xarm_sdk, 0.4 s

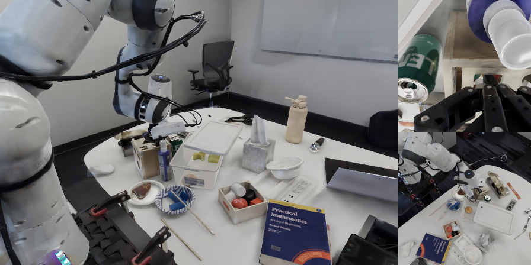R 512 339 136, 9 33 -94, -96 27 0, 0. Camera -17 -461 649, 63 64 -44, 70 -71 -2
arm.set_servo_cartesian([511.5, 339.4, 135.8, 179.9, 20.2, -105.7])
arm.set_gripper_position(0)

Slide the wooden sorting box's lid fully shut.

arm.set_servo_cartesian([503.0, 334.1, 190.7, 179.8, 20.1, -106.4])
arm.set_gripper_position(386)
